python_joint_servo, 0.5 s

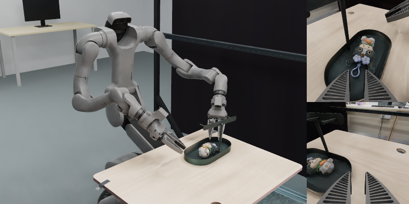R joints -86 -16 -7 -124 4 -62 22, 342 -108 88, 73 38 -57, 47 -88 1, 34. L joints 73 43 13 -100 -10 42 -55, 314 168 48, 40 -59 -70, -82 -58 1, 36. Base. Camera 1350 -1152 849, -71 61 -34, 65 76 0
right.servo_j([-1.509, -0.284, -0.120, -2.164, 0.068, -1.077, 0.381])
right.gripper.move(0.034)
left.servo_j([1.267, 0.756, 0.233, -1.753, -0.179, 0.741, -0.953])
left.gripper.move(0.036)
base.move(0.000, 0.000, 0.000)

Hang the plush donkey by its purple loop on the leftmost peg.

right.servo_j([-1.510, -0.285, -0.116, -2.164, 0.070, -1.080, 0.384])
right.gripper.move(0.036)
left.servo_j([1.231, 0.746, 0.278, -1.704, -0.161, 0.708, -0.968])
left.gripper.move(0.038)
